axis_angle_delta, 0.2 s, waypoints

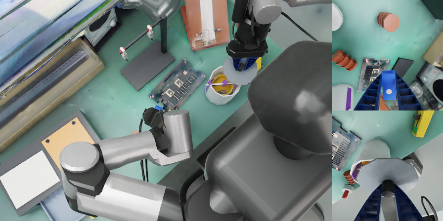R 208 -205 199, -25 19 -95, -64 -77 1, 22. L 285 117 163, 43 -3 -90, 81 45 37, 24. Camera 124 212 1202, 14 -13 -98, -67 -74 0

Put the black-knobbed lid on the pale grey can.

right position: -1.5 4.7 -0.6; rotation: 0.28 -0.20 0.94 2.2; gripper: 0.0
left position: 0.0 0.0 0.0; rotation: 0.10 -0.98 0.18 0.1; gripper: 0.0
